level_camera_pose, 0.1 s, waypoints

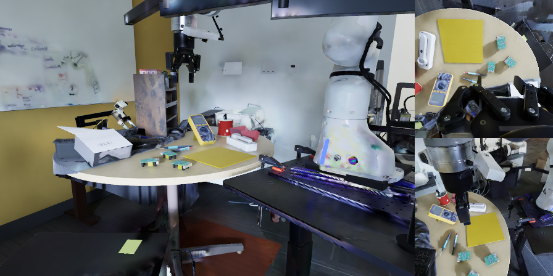R -88 -2 977, -4 100 4, -72 -1 -69, 70. Camera 304, 0 21 98, 100 1 0
R478500494496600504428499431070

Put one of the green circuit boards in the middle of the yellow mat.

R479512489496600505427500432070
